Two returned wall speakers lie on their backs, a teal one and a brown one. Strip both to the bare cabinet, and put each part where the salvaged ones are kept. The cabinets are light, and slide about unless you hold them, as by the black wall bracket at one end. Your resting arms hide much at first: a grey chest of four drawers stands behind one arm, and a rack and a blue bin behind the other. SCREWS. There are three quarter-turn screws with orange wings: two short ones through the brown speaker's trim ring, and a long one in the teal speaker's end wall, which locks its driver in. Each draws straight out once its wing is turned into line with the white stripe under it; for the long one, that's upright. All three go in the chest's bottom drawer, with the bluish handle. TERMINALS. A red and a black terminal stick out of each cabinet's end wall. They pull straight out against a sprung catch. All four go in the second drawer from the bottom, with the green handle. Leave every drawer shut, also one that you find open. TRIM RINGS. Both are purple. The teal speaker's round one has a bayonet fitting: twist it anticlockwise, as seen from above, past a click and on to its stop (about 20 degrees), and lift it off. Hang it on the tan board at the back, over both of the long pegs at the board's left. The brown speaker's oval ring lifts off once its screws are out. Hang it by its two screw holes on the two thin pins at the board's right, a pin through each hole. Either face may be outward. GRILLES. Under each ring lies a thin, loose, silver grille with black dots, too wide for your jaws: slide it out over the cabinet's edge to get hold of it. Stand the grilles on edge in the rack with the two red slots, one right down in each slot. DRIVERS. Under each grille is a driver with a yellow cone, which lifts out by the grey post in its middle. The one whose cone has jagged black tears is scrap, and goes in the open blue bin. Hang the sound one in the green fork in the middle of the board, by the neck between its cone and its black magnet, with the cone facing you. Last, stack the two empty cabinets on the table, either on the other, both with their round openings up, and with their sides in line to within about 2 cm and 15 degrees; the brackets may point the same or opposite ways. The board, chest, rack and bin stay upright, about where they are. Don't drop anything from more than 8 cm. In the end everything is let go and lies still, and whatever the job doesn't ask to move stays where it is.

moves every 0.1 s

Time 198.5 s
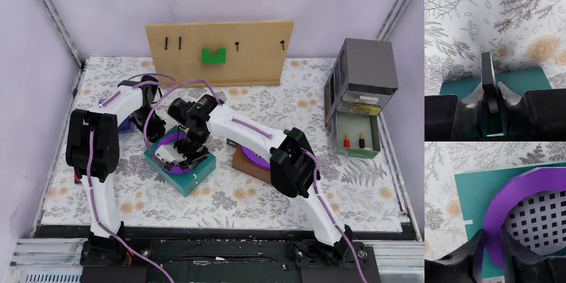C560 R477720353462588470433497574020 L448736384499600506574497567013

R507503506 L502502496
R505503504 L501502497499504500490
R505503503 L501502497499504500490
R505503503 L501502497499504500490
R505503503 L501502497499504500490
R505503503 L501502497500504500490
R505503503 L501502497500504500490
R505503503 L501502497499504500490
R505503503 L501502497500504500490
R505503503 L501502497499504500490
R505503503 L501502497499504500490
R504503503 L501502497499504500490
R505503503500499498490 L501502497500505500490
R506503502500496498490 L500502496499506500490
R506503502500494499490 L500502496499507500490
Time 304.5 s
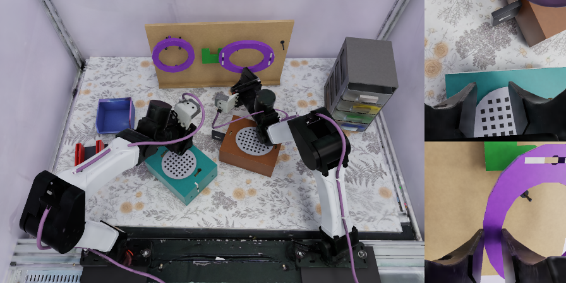C560 R519705436453498588502400499020 L476714375551566554573499432038

R499502500
R499502500
R499502500
R499502500
R499502500
R499502500
R499502500
R499502500
R508503502499499498490
R518504504499499497490
R529506508499499496490
R536507510499499495490
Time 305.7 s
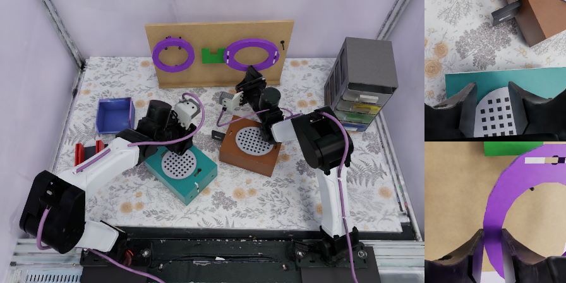C560 R525705438454498589501400499020 L476714375551566554573499432038

R530507510498499496490
R520507509498499497490
R505506504498497498490
R498504501499497499490
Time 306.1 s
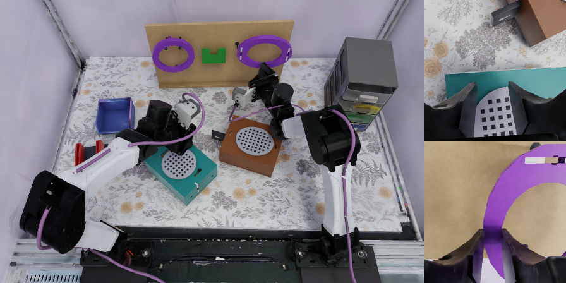C560 R534705442456500590499400499020 L476714375551566554573499432038

R494503499499497499490
R494503498499497499490
R494503498
R495503499
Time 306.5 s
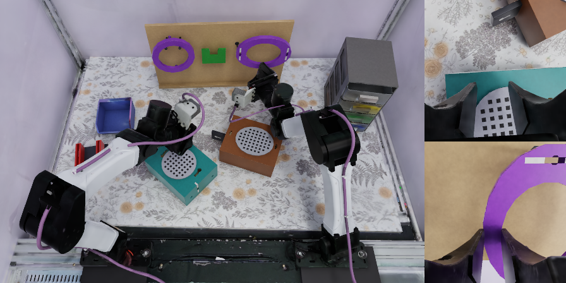C560 R534706442455500589499400499020 L476714375551566554573499432038

R496503499
R498502499
R498501499
hold
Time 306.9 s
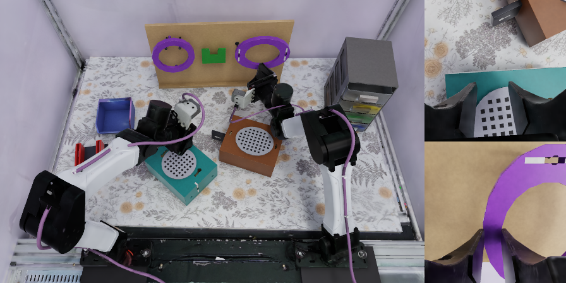C560 R533706441454501589498400500020 L476714375551566554573499432038

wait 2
R498498501
R496497502
R496497502
R497497501
R498499500
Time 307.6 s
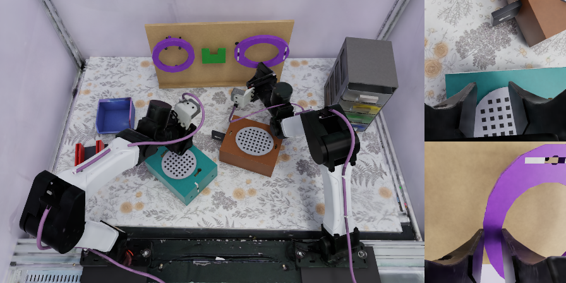C560 R532706442453501588498400500020 L476714375551566554573499432038

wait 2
R499499503
R499500507
R499499510
R499500511
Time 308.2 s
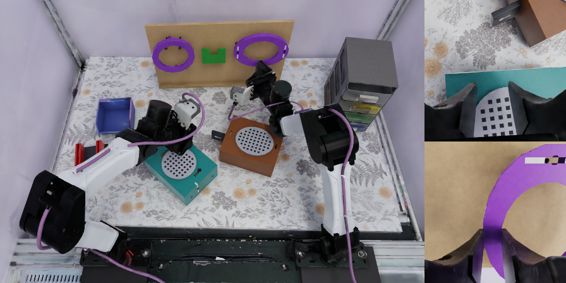C560 R532705444454500589498400499020 L476714375551566554573499432038

R500502508
R500501505
R500502502
hold
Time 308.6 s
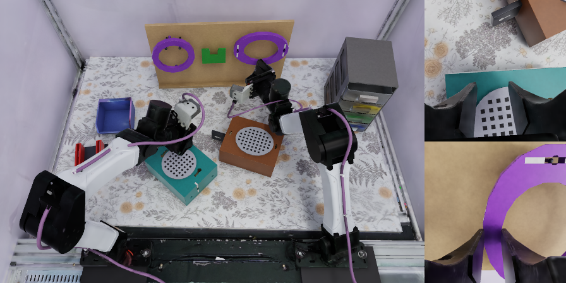C560 R532705445454500589498400500020 L476714375551566554573499432038

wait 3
R500501504
R500501507
R499500510
R499499511
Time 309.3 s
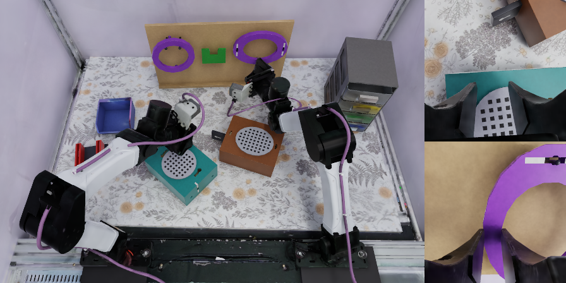C560 R531706448454501589498400500020 L476714375551566554573499432038

R498499507
R499498503
hold
hold
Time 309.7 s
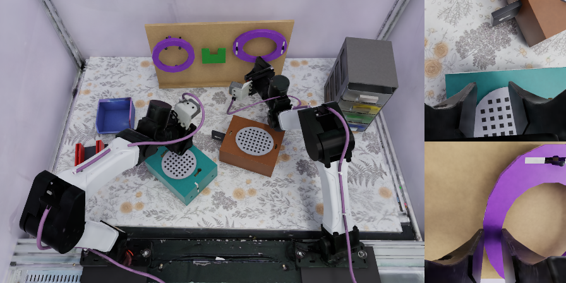C560 R531706449454501589498400500020 L476714375551566554573499432038

hold
R499498499
R499498499
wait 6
R500501500 L508501501501499500500
R500504500 L517502502
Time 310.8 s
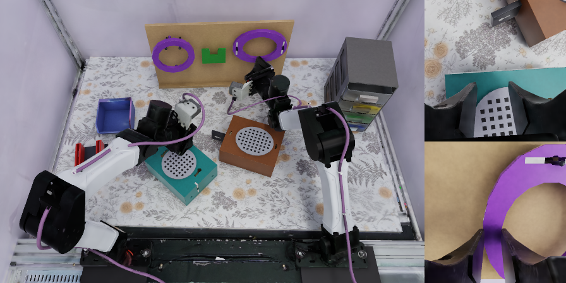C560 R531706449453501588498400500020 L476714374552566554573499432038

R500504500500501500530 L523503501
R500504500500501500530 L523506502500499500500
R501502493501501500528 L514504504
R504502486 L506501506500497500500
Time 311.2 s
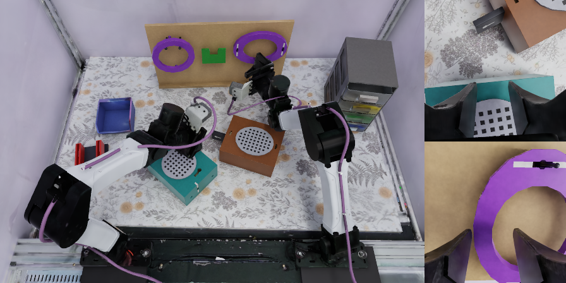C560 R531705449453499588498400498049 L483716373553567552571499430038

R505504477 L501498507501497500500
R505506470498503501500 L501498506501497500500
R509498461498505506500 L500500505
R513489454498507510500 L500501504
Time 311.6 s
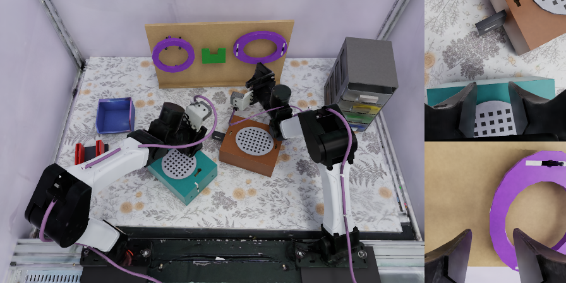C560 R532709440452502588497400501049 L483715374552566554572499431038

R527488447493514520530 L501501504
R540488445488520528530 L501500503
R550490442484525535522
R554494439481527538500
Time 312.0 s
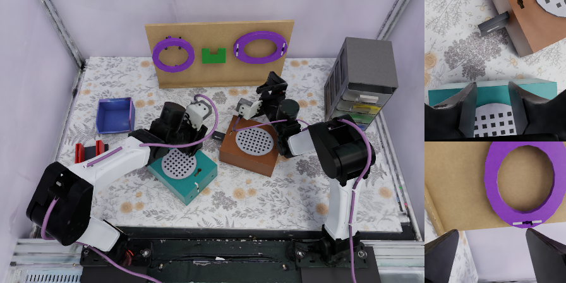C560 R540705423463503593518402510079 L483716375551566554573499432038

R556500436479528539500
R556508435476528539500
R554516435475527537500
R553524434473527536500
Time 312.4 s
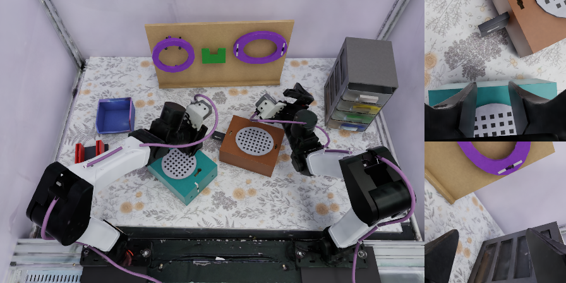C560 R553696405480505598553417515079 L483716375551566554573499432038

R550530437473525533500
R547534440472523530500
R546538444472522527500
R544542445472521525500
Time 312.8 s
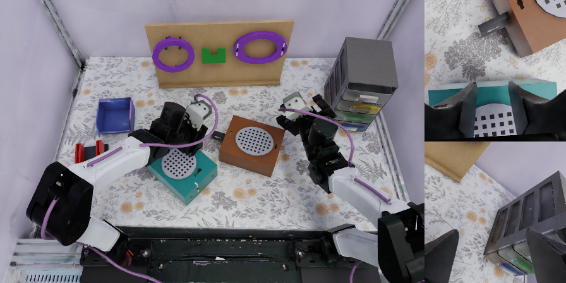C560 R564691390492514599578439515079 L483716375551566554573499432038

R541545445472520524500
R539545444471519524500
R537543443471519525500
R534538443472517526500
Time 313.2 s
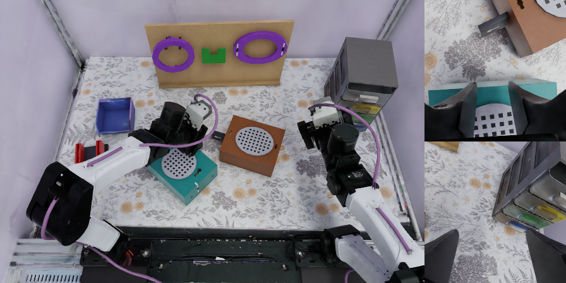C560 R576693376503529596591460509079 L483716375551566554573499432038

R530528443474517528500
R529521443476516530500
R526518446477515528500
R523518450479514527500
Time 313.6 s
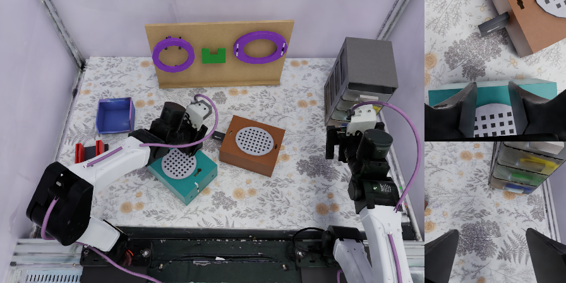C560 R589691362510541590599484496079 L483716375551566554573499432038

R516518461482511522500
R511516470486509517500
R503518481488505512500
R498517488490503509500
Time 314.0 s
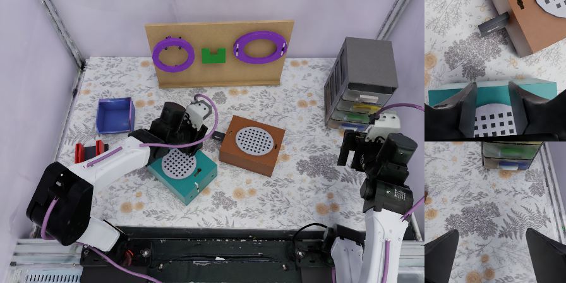C560 R593691355512549586599496489079 L483716375551566554573499432038

R497515492492502507500
R499513494493502505500
R501512495494503504500
R502511495494503504500
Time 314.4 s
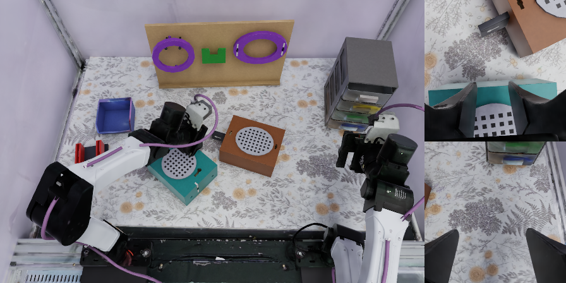C560 R592692354510552585599498490079 L483716375551566554573499432038

R502510496495503503500
R502507497497503502500
R501503498
hold
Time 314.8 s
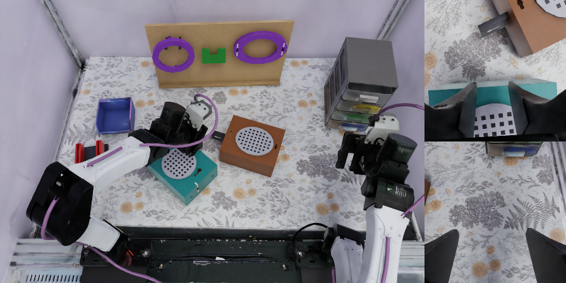C560 R592695353510555583599501488079 L483716375551566554573499432038

hold
hold
L496504497
L492509495
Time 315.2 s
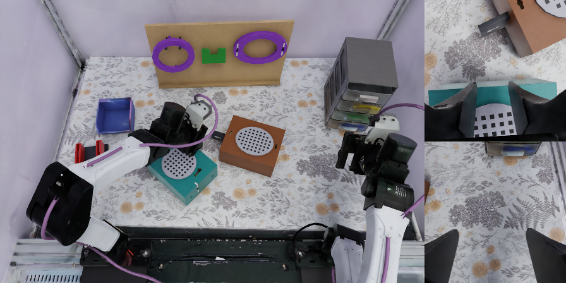C560 R593695353510555583599501488079 L483716375551566555573499432038

L490513492500499500500
L487517489
L488515489
L489512492
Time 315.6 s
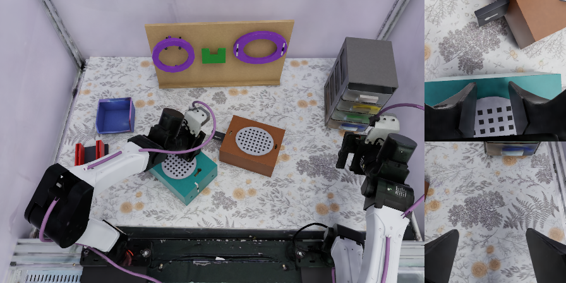C560 R593695353510555583599500487079 L481720372551567554573499432038

L492507496
L493504497
L494502498
L494502498
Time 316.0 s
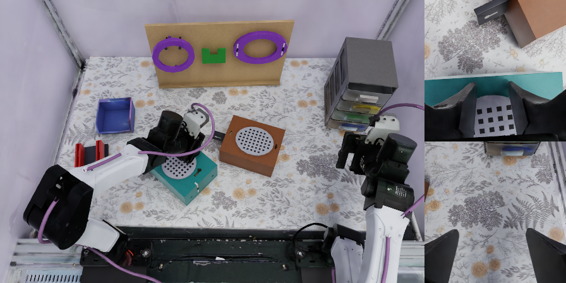C560 R593695353510555583599500487079 L481721371551566554573499432038

L493503498
L493504497
L494503498
L497502498
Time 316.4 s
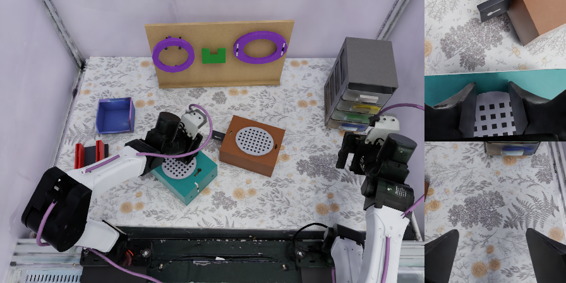C560 R593695353510555583599500487079 L479721371551566555574500433038

L499502499
L500502499
hold
L500502499
L500502499
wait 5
L495502494
L491502488
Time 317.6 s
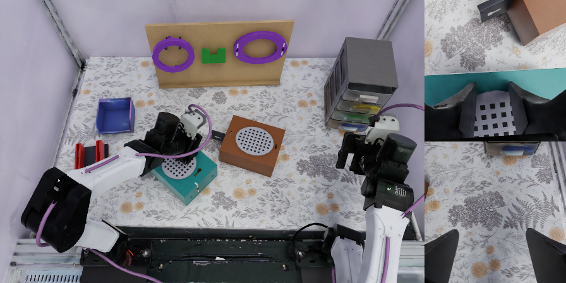C560 R593695353510555583599500487079 L479721371552565555574500432038

L486502484
L483502481
L483502482
L484502482
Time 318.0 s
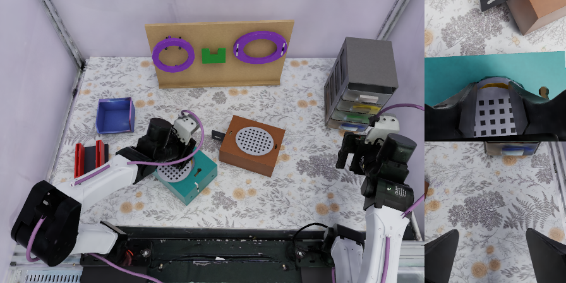C560 R593695353510555583599500487079 L475720367552564556574500432038

L489503486497500501500
L493504491497500502500
L496504494497500502500
L497504496497500502500
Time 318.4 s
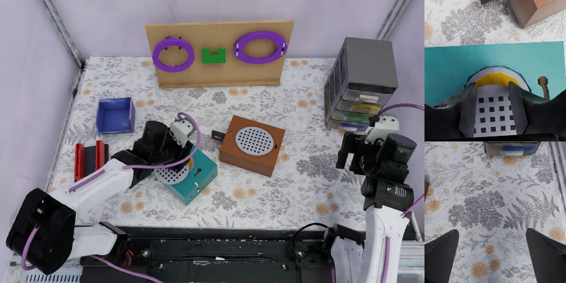C560 R593695353510555583599500487079 L473720365552564556574500432038

L497504496
L498504496
L498503497
L498503497
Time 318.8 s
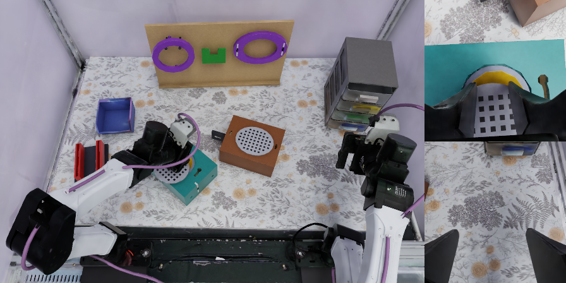C560 R593695353510555583599500487079 L473721364552565556573499432038

L498502498
L499502498
L499502498
L499502498
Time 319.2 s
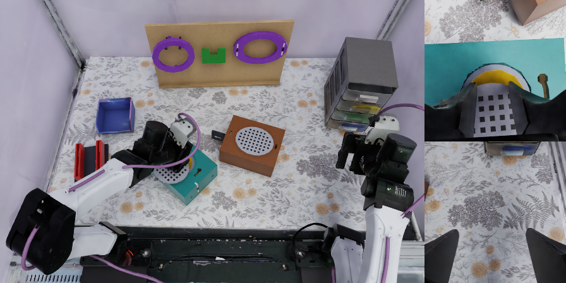C560 R593695353510555583599500487079 L473721364552566555573499432038

L499502499
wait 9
L497501496
L494502493
L494502493
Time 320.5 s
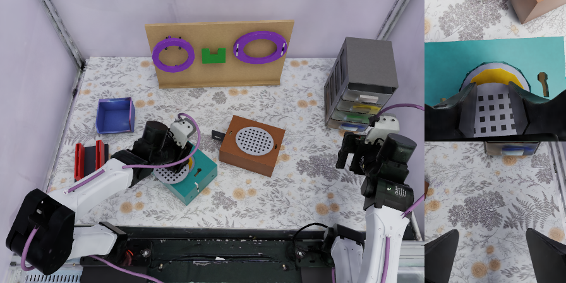C560 R593695353510555583599500487079 L473721363551566555574499432038

L495502494
L496502496
L497502497
L498502498
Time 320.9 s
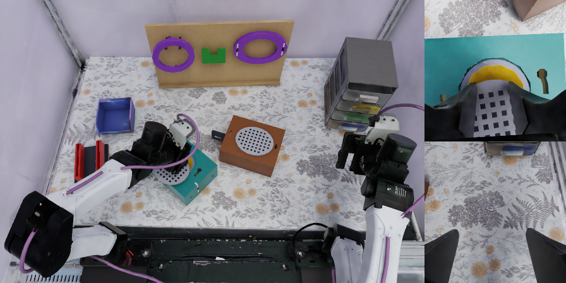C560 R593695353510555583599500487079 L472721363551567554574499432038

L498502497
L498502498
L498502498
L499502499
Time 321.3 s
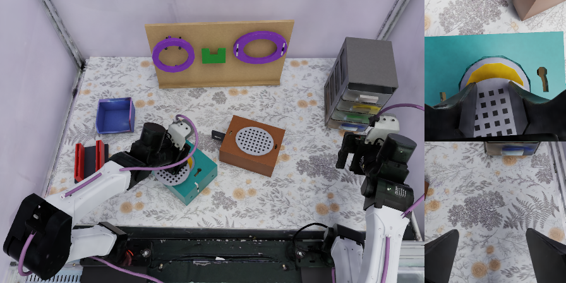C560 R593695353510555583599500487079 L472721362551566555574499432038

L500502499
hold
L500502499
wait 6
L499495498498500501500
L499488496497500502500
L497475494494501503492
L496461494492502503492
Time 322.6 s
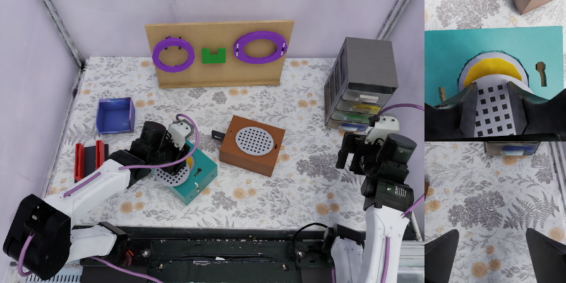C560 R593695353510555583599500487079 L470720360549571551574497432034

L496451494491502498494
L497444498493501492500
L494455494490499482500
L492466489486498475500
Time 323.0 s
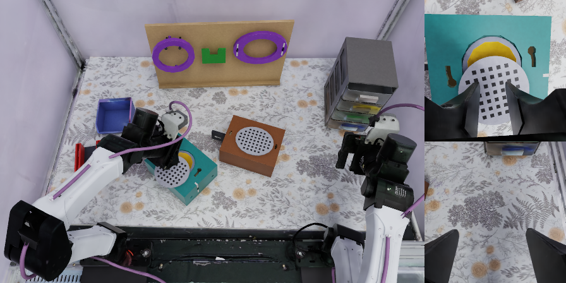C560 R593695353510555583599500487079 L465712358549576541576486436031

L488475484483496468500
L488478481481496465500
L487482477479495462500
L486484474477495460500
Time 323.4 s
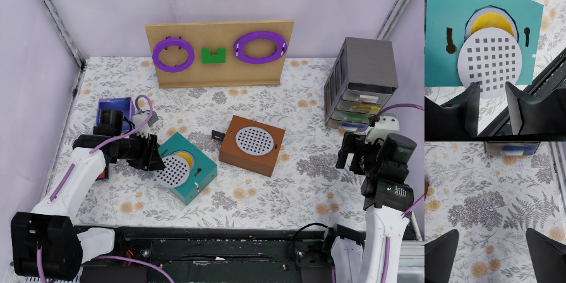C560 R593695353510555583599500487079 L456712352564570531575451455031

L484486475477495459500
L482488477477495460500
L483488479480495463500
L484486483484495466500
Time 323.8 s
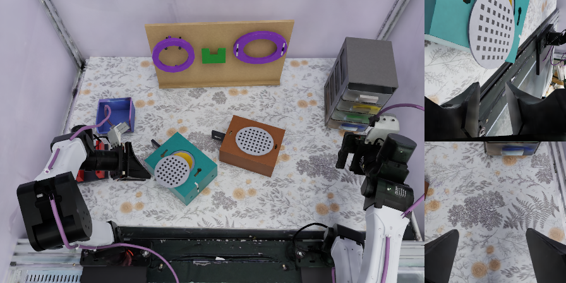C560 R593695353510555583599500487079 L447716343582554520557419486031

L482487490489494469500
L479491497493492472500
L480505505499489478500
L483518511503488483500
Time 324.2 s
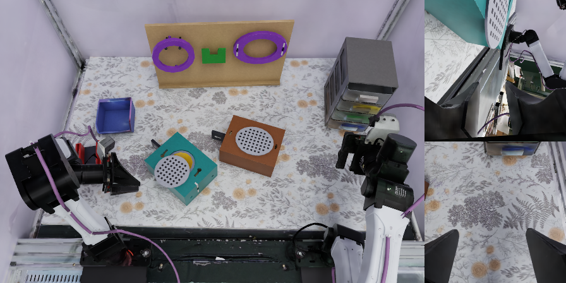C560 R593695353510555583599500487079 L441719338592533520532406508031

L494520517507489489500
L504520519507490493500
L511511520508492497500
L513504521508494499500
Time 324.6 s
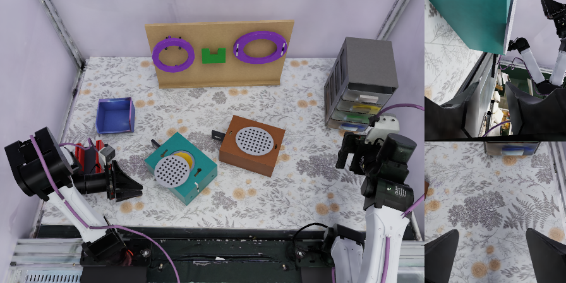C560 R593695353510555583599500487079 L443725338593526525523403513031

L508498520508496500500
L501495521508496501500
L496493520509495501500
L495493519508495500500
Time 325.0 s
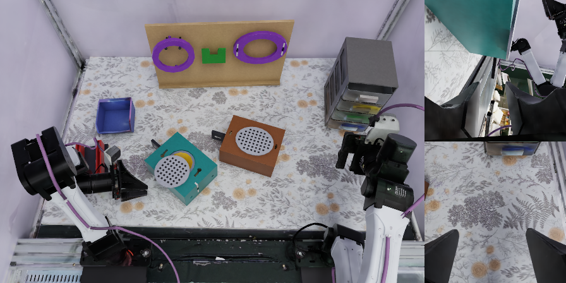C560 R593695353510555583599500487079 L445726339593526525523404512031

L496493517508496500500
L496492516508496500500
L496493515507497500500
L496495512506498501500
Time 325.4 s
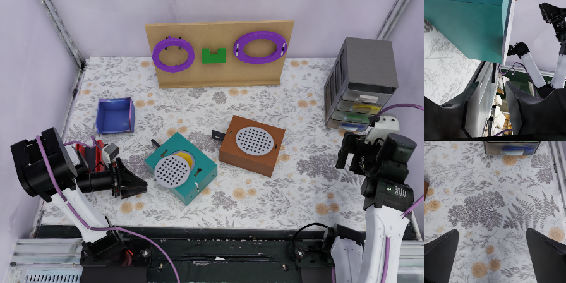C560 R593695353510555583599500487079 L445725341593524529523403509031

L497497509504499501500
L499499503
hold
hold
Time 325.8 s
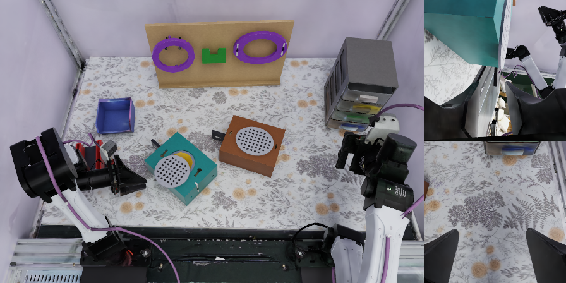C560 R593695353510555583599500487079 L444724343592524531523403506031

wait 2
L508501505500499500500
L516501510501497500500
L525499511
L529497511
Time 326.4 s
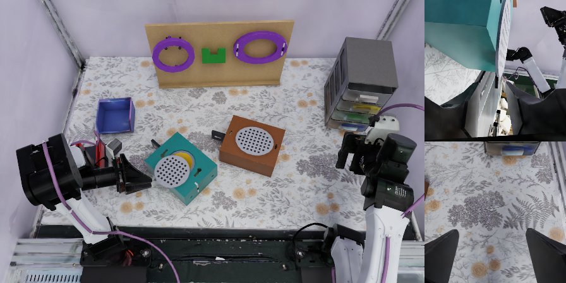C560 R593695353510555583599500487079 L449724344592525531525403505031

L526498510499498498500
L523499508498498497500
L514500507497498497500
L507501506498498497500
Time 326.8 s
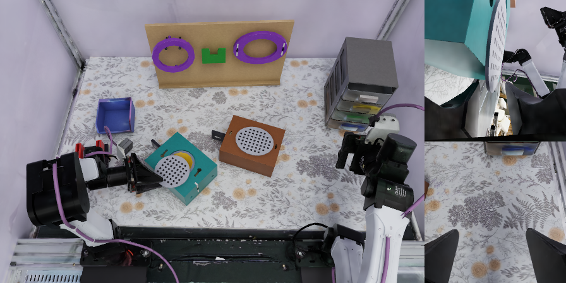C560 R593695353510555583599500487079 L457723345592525530524403506031

L501500506499498498500
L501501503
hold
L501502499
